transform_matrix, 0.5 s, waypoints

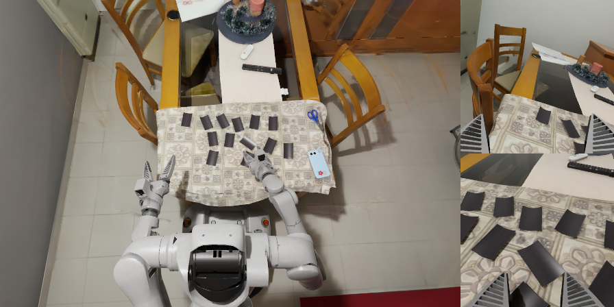R 459 -131 56, 72 23 -66, 32 -95 1, 64. L 355 272 234, 94 1 -34, 12 -94 32, 119. Camera 23 -36 1333, 31 1 -95, 0 -100 -1
right matrix: 0.620 0.318 0.717 0.459 0.218 -0.948 0.231 -0.131 0.754 0.013 -0.657 0.056; gripper: 0.064
left matrix: 0.315 0.125 0.941 0.355 0.339 -0.941 0.011 0.272 0.887 0.316 -0.338 0.234; gripper: 0.119

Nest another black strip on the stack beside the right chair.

right matrix: 0.403 0.789 0.463 0.494 0.524 -0.614 0.591 -0.153 0.751 0.004 -0.661 0.055; gripper: 0.066
